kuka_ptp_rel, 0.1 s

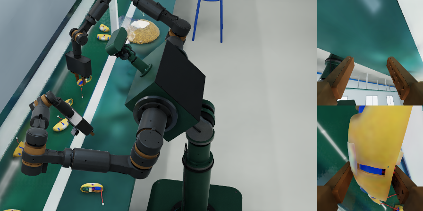R joints 67 71 125 86 122 -47 -19, 645 -334 73, 1 0 -100, -89 46 0, 36. L joints -64 73 21 -92 44 -63 73, 472 85 117, -34 -36 -87, 74 -67 -1, 37. Base. Camera -45 1417 1331, 13 -78 -61, -99 -16 0

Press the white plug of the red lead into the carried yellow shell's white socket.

R: PTP_REL {A1 2.20, A2 0.90, A3 -0.04, A4 0.84, A5 2.00, A6 -0.80, A7 4.24}
R: GRIP(29.3)
L: GRIP(36.7)
